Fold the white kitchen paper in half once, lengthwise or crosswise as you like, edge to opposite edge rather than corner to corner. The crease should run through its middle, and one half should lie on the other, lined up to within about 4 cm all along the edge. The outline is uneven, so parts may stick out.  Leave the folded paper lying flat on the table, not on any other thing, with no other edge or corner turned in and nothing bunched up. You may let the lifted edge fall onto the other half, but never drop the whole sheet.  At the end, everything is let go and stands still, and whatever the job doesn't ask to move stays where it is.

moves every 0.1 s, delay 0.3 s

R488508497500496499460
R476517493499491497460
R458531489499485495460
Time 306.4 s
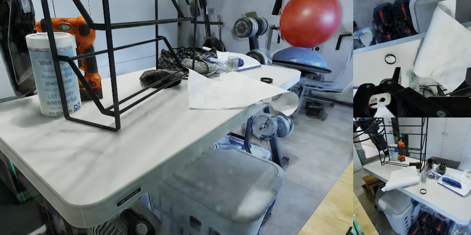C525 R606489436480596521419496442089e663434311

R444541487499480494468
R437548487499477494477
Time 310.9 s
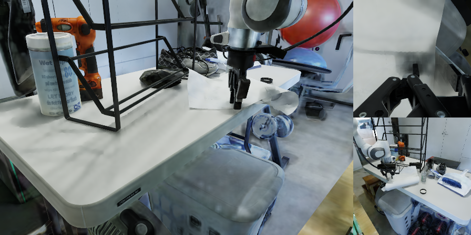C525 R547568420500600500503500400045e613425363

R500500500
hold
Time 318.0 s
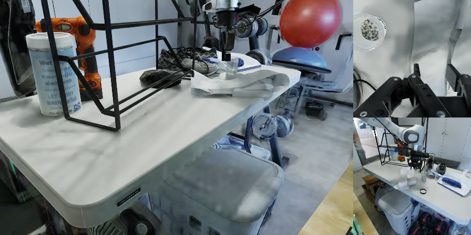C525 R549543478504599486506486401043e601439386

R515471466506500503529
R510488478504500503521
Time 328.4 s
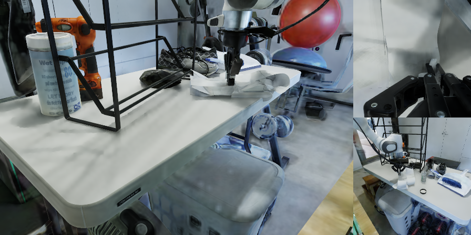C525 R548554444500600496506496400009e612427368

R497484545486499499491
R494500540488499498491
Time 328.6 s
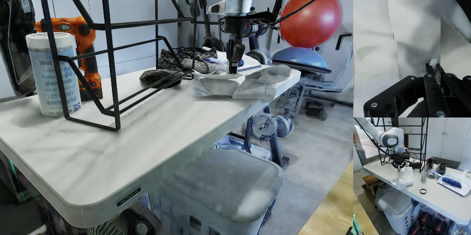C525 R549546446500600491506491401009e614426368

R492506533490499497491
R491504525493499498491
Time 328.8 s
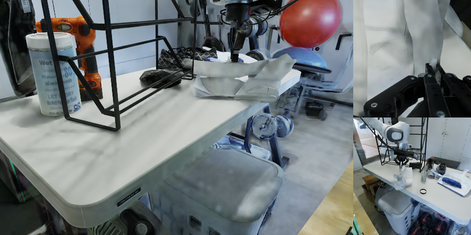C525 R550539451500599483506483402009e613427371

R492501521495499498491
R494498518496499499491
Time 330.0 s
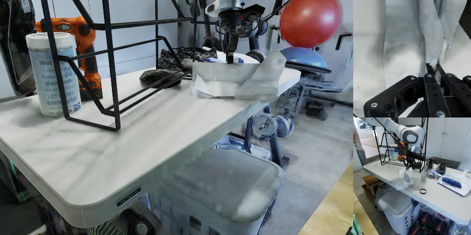C525 R550544463501594467505467406009e602439387

R499497504
R500499502
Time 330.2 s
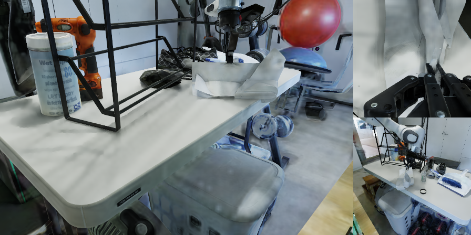C525 R549543464502594466506466406009e602439387

hold
hold
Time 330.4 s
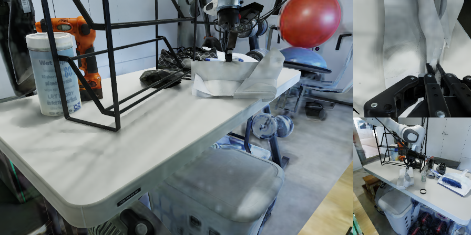C525 R549543464502594466506466406009e602439387

hold
hold
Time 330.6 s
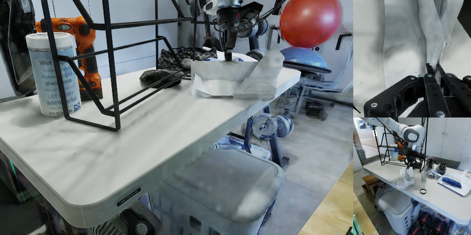C525 R548542465502594466506466406009e601440388

hold
hold
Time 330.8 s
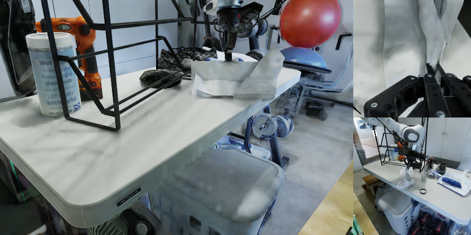C525 R549543465502594466506466406009e601440388

hold
hold
hold
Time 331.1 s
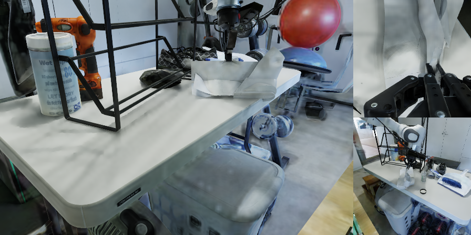C525 R549543465502594466506466406009e601440388

hold
R501505502500500500523
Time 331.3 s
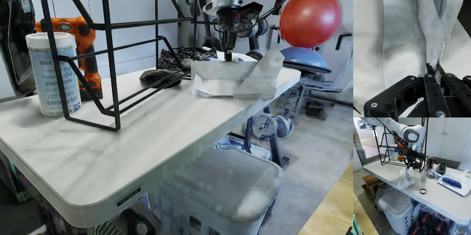C525 R548543465502594466506466406009e601440388

R501510504500500500523
R501518508502500500522
R500524512504500500513
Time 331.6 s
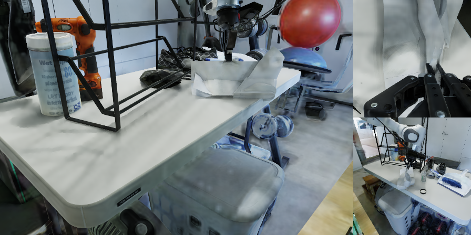C525 R549543465502594466506466406009e601440388

R499529522507499501505
R499531530509499501500
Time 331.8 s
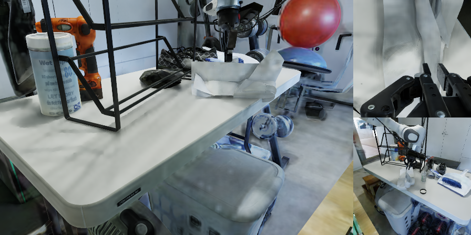C525 R549544465502594466505466406026e601440388

R500531537511499501500
R501532541511499500500
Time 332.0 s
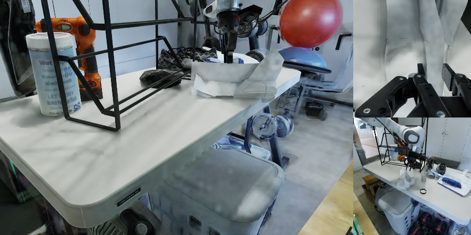C525 R549545466502594467505467406031e600441389

R502517532511499499500
R503496525512499499500
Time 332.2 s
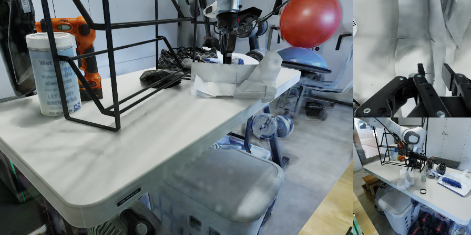C525 R549547472501596473506473404031e600442390

R505467511513499500513
R508447499513499500513
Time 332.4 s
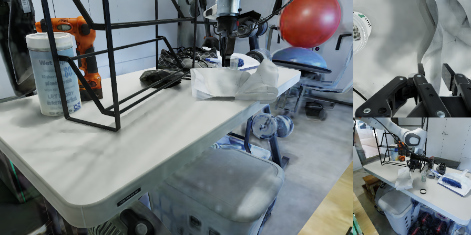C525 R549552476500597476505476403031e599443391

R513435482513499500540
R517431469513500500540
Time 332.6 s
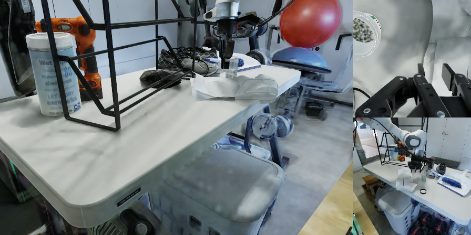C525 R549550479501598481506481402033e599443390

R521438461513501500540
R523447457512501500538
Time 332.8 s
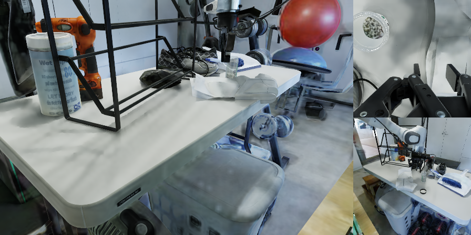C525 R549541479500599486507486401044e602439386

R519468466509501500529
R514485478506501500520
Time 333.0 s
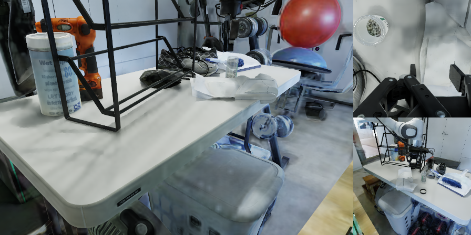C525 R551533476501599490507490401055e605434381

R509498489505501500512
R506505498505501499500
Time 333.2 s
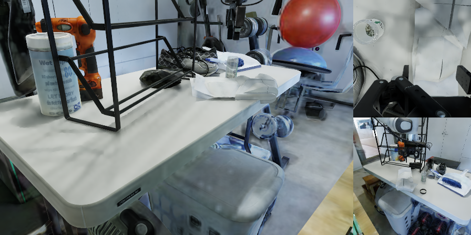C525 R553525471500600494507494400073e611429375

R504506501505501499500
R503504502504501499500
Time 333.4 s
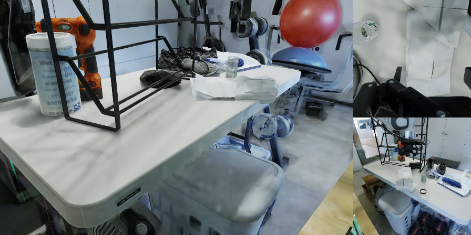C525 R555521467499600495507495400087e615426371

R502501500503501499500
R501498499
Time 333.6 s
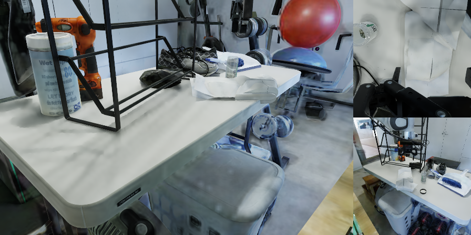C525 R555522466499600495507495400089e616426370

R500496499
R499497499
